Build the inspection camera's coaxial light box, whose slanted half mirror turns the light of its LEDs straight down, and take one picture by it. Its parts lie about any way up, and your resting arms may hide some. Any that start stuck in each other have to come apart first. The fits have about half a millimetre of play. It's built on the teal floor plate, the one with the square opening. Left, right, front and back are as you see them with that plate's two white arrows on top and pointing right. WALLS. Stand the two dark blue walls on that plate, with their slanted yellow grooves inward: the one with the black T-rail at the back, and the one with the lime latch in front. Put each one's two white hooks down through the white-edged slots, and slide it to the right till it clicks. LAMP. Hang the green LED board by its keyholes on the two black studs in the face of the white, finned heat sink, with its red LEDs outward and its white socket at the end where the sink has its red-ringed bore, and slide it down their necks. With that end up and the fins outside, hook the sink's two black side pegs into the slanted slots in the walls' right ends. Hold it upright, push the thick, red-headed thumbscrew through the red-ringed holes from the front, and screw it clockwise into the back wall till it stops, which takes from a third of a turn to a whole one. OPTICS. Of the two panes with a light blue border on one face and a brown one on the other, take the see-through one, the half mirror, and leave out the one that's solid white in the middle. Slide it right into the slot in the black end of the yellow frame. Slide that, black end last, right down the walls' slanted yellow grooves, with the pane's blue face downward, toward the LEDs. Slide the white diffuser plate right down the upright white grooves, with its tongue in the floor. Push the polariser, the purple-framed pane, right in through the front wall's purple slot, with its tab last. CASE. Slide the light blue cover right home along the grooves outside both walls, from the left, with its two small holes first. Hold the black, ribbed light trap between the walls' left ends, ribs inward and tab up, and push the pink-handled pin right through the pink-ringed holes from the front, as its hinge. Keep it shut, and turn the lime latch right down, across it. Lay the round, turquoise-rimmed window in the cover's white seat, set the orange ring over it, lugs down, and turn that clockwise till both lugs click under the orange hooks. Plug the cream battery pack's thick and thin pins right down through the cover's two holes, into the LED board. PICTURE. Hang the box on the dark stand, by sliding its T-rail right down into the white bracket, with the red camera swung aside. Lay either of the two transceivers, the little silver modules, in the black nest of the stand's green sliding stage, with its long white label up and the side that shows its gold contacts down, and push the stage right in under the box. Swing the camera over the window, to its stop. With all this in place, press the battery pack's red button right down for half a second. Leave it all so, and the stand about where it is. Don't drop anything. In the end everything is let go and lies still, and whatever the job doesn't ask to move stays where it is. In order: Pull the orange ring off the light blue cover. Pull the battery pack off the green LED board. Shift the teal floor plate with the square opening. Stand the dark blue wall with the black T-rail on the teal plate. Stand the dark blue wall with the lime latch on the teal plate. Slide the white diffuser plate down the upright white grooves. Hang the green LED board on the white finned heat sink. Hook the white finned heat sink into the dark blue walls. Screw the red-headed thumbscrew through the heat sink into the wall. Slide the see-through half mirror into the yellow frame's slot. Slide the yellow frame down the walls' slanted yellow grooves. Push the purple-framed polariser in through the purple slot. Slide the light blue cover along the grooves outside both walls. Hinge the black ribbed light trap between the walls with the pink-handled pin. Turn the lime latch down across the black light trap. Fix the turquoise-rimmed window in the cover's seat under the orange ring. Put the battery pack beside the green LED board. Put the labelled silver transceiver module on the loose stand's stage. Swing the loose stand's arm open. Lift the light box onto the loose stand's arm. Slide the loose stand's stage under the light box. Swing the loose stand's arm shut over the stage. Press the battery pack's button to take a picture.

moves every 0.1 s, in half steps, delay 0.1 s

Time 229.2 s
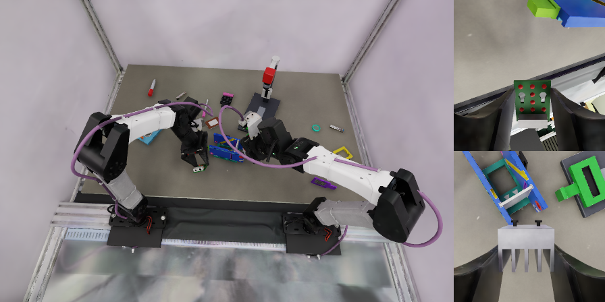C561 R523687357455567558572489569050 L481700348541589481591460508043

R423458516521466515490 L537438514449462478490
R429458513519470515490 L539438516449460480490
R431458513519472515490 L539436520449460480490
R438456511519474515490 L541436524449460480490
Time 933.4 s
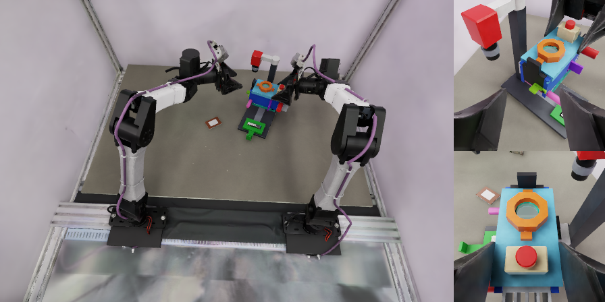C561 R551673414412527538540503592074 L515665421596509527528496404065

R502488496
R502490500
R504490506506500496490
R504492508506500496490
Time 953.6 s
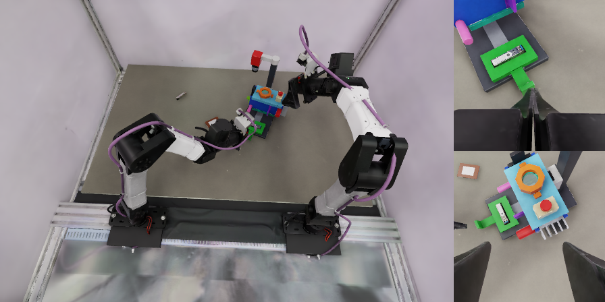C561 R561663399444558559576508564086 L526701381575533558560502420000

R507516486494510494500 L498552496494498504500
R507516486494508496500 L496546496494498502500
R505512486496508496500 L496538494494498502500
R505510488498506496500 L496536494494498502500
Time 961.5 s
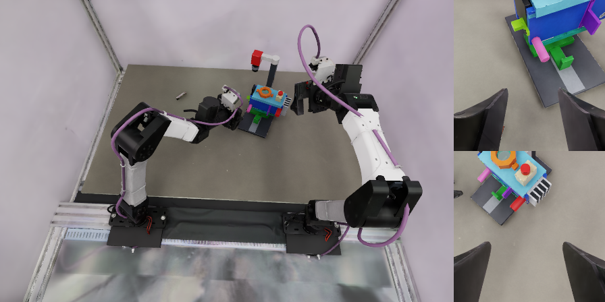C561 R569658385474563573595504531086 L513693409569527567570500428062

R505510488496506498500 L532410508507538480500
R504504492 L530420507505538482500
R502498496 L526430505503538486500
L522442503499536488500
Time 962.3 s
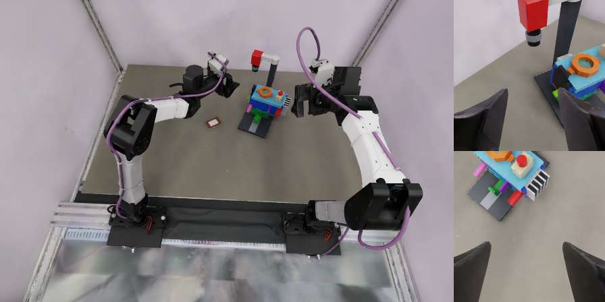C561 R569659383476564573596503528086 L508666428575505566566503425062

L528484503494536498500
L544484506494536498500
L554488505492536498500
L554506489488536501500
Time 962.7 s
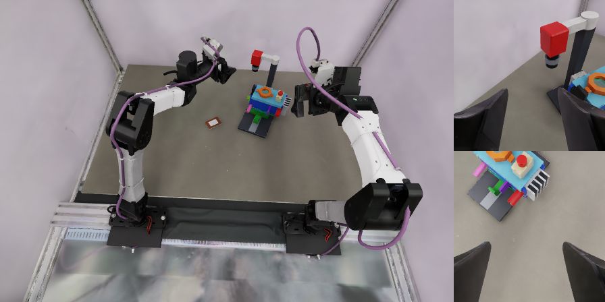C561 R569659383476564573596503528086 L507656438577498564564506423062

L561526479484532503500
L569540473480530505500
L577542470480530505500
L578544466480528505500
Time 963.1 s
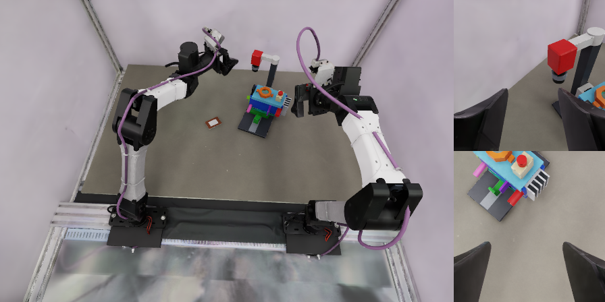C561 R569659383476564573596503528086 L509654444578497563563507422062

L570544459482528505500
L572542453482528503500
L572538451484528503500
L572534455484528503500
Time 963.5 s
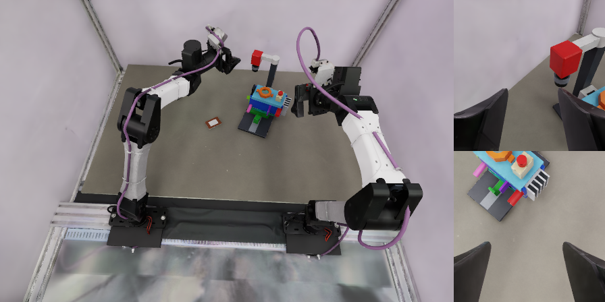C561 R569659383476564573596503528086 L511655445579497562562506422062

L572534457484528503500
L572534457484526503500
L570538455482526505500
L566540451482526505500
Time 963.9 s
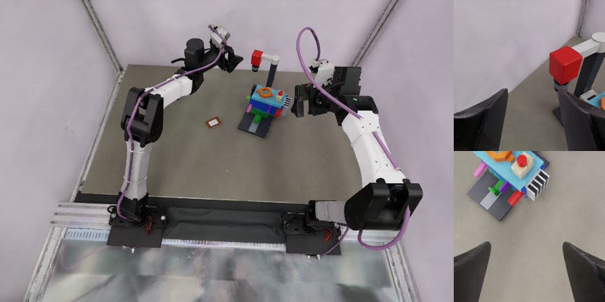C561 R569659383476564573596503528086 L514655447579497561561506421062

L562540449482526505500
L556538447484526503500
L556538447484526503500
L556536447484526503500
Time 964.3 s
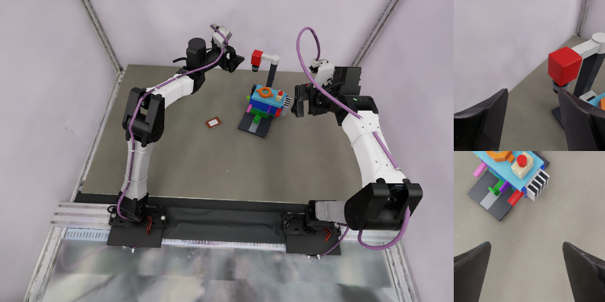C561 R569659383476564573596504528086 L515655447579498561561506421062

L556536447484526503500
L550534452486524503500
L538530460488520503500
L519522475492514502500
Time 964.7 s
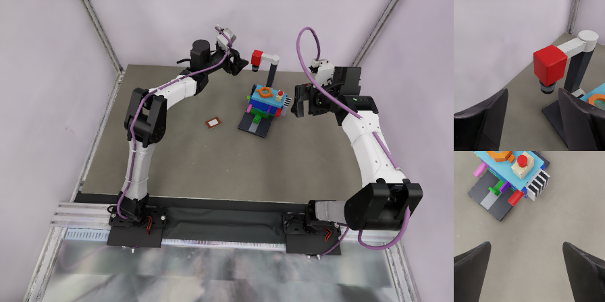C561 R569659383476564573596504528086 L521658442583501556556502417062

L503514488496508502500
L496510496
L494506500
L494506502
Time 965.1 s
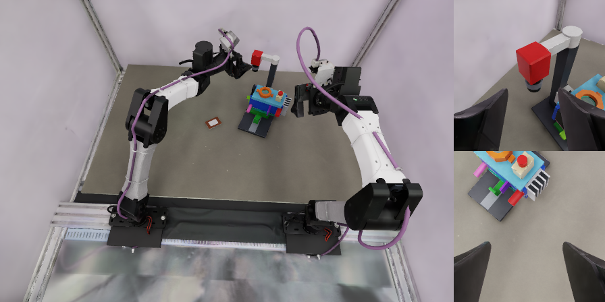C561 R569659383476564573596504529086 L522659440585502552552501415062

L496502502
L496500502
L496498504
L496496504
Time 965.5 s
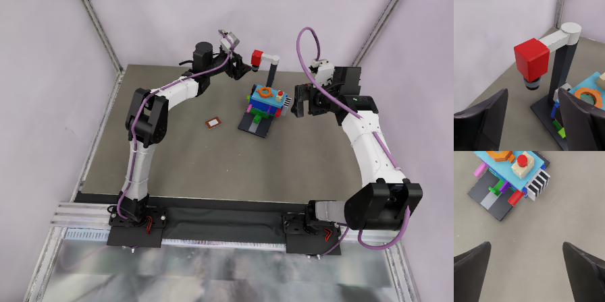C561 R569659383476564573596504529086 L522660439586503552552500414062

L498494504
L496494504
L498494504
L498494502
L508496510
L519498515502502498500
L529500521
L537500522502502496500
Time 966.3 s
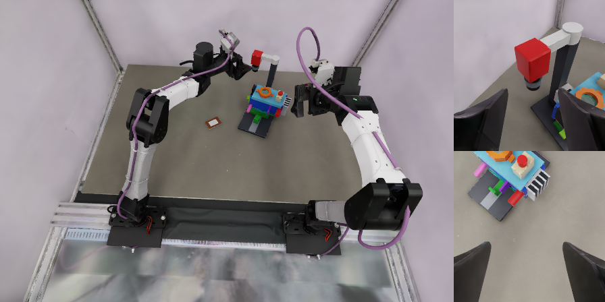C561 R569659384476564573596504529086 L524661442586502552552501414062

L539500518500504496500
L539496516
L534492508
L534488502
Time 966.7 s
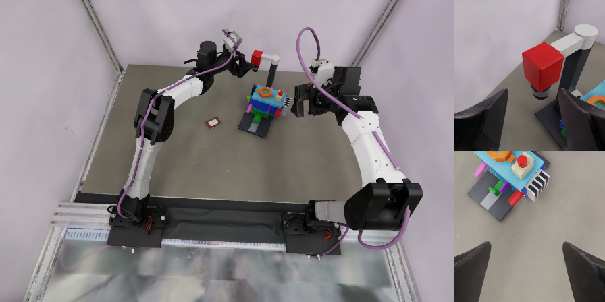C561 R569659384476564573596504529086 L527662446586501551551501414062

L532486498
L532482502
L530486503
L526490501
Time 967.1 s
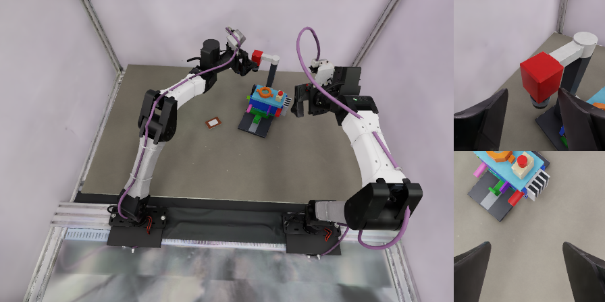C561 R569659384476564573596504529086 L529661447586500551551502414062

L526494501
L528494503
L526492501
L524492497
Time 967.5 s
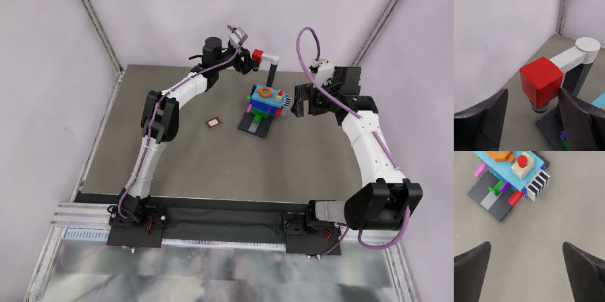C561 R569659384476564573596504529086 L531661449586501551551501414062

L522494493
L522492491
L522492491
L522492491
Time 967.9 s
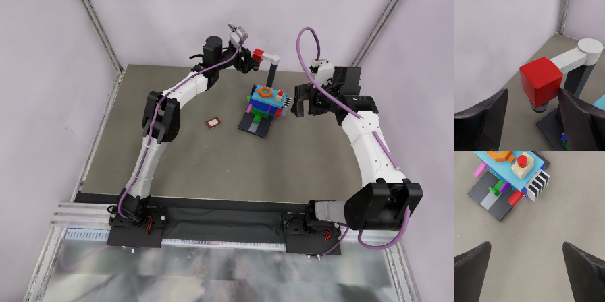C561 R569659384476564573596504529086 L531661449586502551551501414062

L520492491
L518492491
L518492491
L518492491
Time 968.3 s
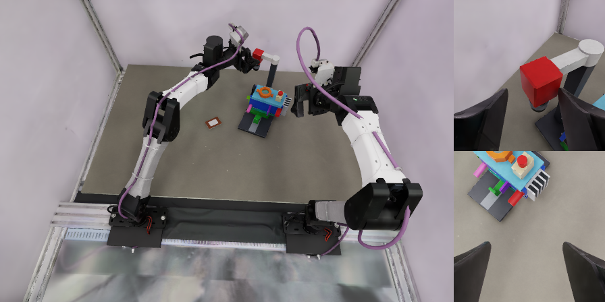C561 R569659384476564573596504529086 L531661449586503551551499414062

L518492491
L518492491
L518492491
L518492491
L518492491
L516492491
L518492491
L518492489
L517492485
L517492483
L517492481
L517494481504496496500
L517496481504488496500
L517498481502484498500
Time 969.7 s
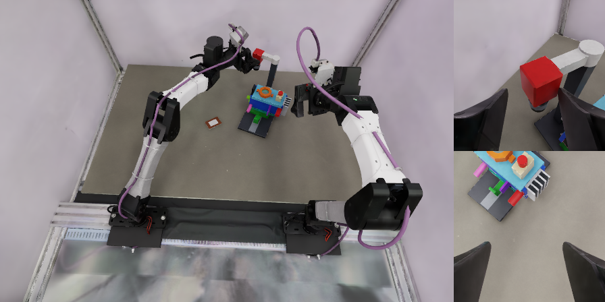C561 R569659384476564573596504529086 L531661449585501553553499415062

L515498483500480500500
L507486488502480500500
L482466505506476498500
L478460505508476496500
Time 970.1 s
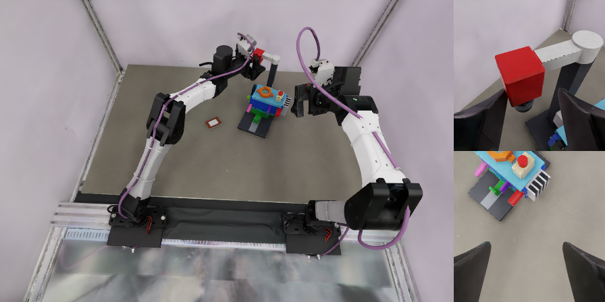C561 R569659384476564573596504529086 L537668446580506560560497420062

L474450505510474496500
L472440507512474493500
L472430507514474493500
L472420505514480491500
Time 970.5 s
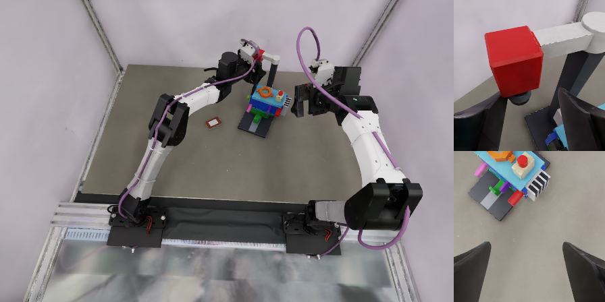C561 R569659384476564573596504529086 L538673446573509568568497427062

L470414505516486491500
L470414503514492491500
L470414503514496491500
L470416501514496491500
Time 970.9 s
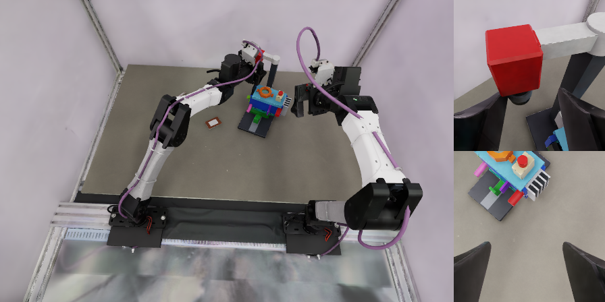C561 R569659384476564573596504529086 L538673446570508571572498430062

L472416501514498491500
L474418501514498491500
L480426503514498493500
L484452503510500496500
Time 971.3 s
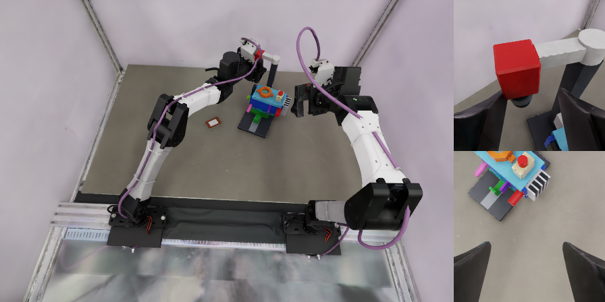C561 R569659384476564573596504529086 L536664446569503572572499431062

L490484504
L494516506
L496536506494500506500
L500536504494500506500
